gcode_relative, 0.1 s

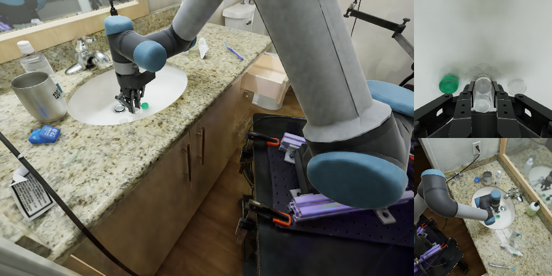R 638 -228 -105, 7 -1 -100, 33 94 2, 23. Camera 297 349 372, 7 -69 -72, -99 -13 4

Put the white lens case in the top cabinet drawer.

G91 G1 X0.4 Y0.2 Z4.0 A0.0 B0.0 C0.0 S9.8
